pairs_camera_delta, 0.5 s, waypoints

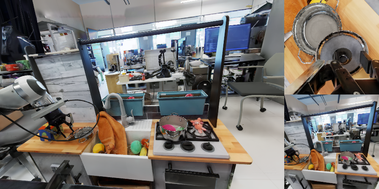R -408 215 638, 49 84 23, -67 53 -52, 42. Camera 423, -11 -93 -35

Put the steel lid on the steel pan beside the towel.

position x=+4 y=+1 z=+13 rotation rx=+1.1 ry=-0.7 rz=-2.8 grip=+1
